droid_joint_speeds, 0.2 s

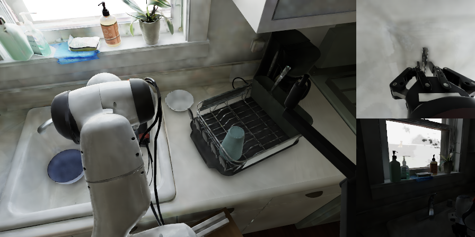R joints -8 47 0 -120 -4 167 -77, 532 -62 -170, 0 0 -100, -97 26 0, 36. Camera -81 -51 835, 57 -25 -78, -40 -92 0

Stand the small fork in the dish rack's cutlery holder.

[0.02, -0.01, -0.01, 0.00, -0.01, 0.00, 0.01, 1.00]
